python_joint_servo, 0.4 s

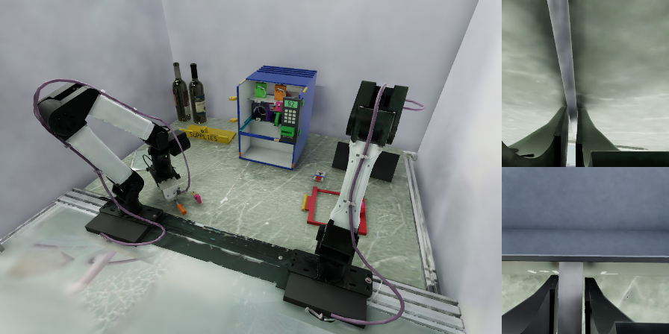R joints -7 113 81 -18 -1 -1, 489 -365 90, 65 -7 -76, -11 -99 -1, 12. L joints -20 68 22 -41 -15 105, 174 321 12, 14 21 -97, -83 56 0, 4. Camera -447 -266 627, 77 29 -58, 35 -94 0
right.servo_j([-0.123, 1.967, 1.414, -0.313, -0.014, -0.018])
right.gripper.move(0.012)
left.servo_j([-0.351, 1.189, 0.390, -0.716, -0.261, 1.825])
left.gripper.move(0.004)

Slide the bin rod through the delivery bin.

right.servo_j([-0.123, 1.957, 1.433, -0.340, -0.015, -0.021])
right.gripper.move(0.000)
left.servo_j([-0.357, 1.168, 0.418, -0.770, -0.263, 1.820])
left.gripper.move(0.000)
